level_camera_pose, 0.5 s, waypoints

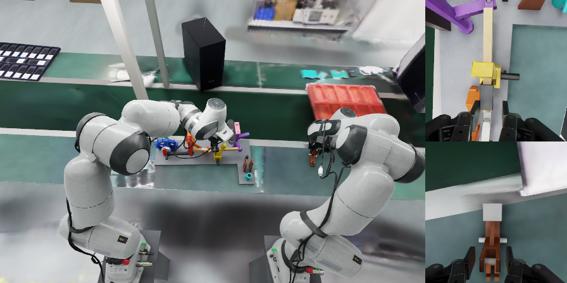R 607 1130 642, 0 100 0, 97 0 -23, 44. L 31 1045 611, 0 100 1, 5 1 -100, 33. Camera 1185, 2 85 53, 100 -2 0
R652782411500600500597500477044 L508761403500600501505501400033

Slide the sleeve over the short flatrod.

R652785411500600500597500476044 L509766404501600501506501400033
